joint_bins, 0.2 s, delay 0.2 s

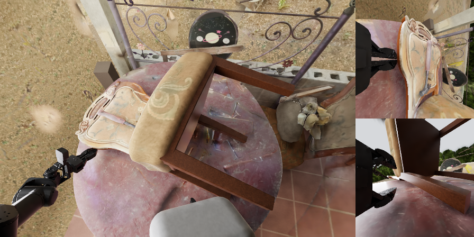R joints 37 -33 55 -113 -93 -33 29, 185 1 71, 87 49 -9, -12 3 -99, 67. L joints 99 97 43 -70 88 -27 -30, 439 558 54, 74 -33 -59, -41 -91 0, 0. Camera 158 11 960, 47 7 -88, 3 -100 -6

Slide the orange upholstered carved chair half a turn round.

128 128 128 128 128 128 128 188 137 133 127 133 136 119 126 0
